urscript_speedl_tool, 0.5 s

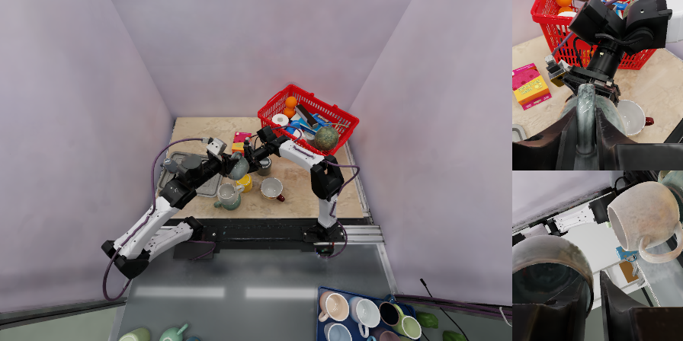R -64 735 397, -86 30 -41, 37 92 -12, 15. L -85 626 396, 66 16 73, 75 -10 -65, 17. Camera 969, 0 88 48, 100 0 0

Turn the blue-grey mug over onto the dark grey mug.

speedl(in_tool([-0.001, 0.001, 0.003, -0.01, 0.00, 0.00]), a=5) # right
rq_move(255) # right
speedl(in_tool([0.000, 0.002, 0.000, 0.00, 0.00, 0.00]), a=5) # left
rq_move(255) # left
